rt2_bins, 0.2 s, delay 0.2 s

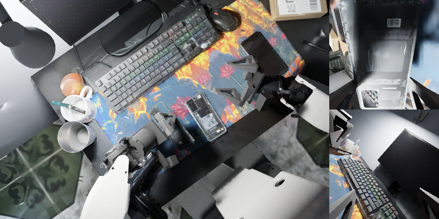R 379 -175 169, 76 63 14, 41 -63 66, 89. L 398 32 114, 0 -69 -73, 6 72 -69, 73. Camera 387 44 904, 5 -5 -100, -67 -74 0

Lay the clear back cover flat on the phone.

0 122 138 130 117 110 149 3 126 129 135 108 130 129 62
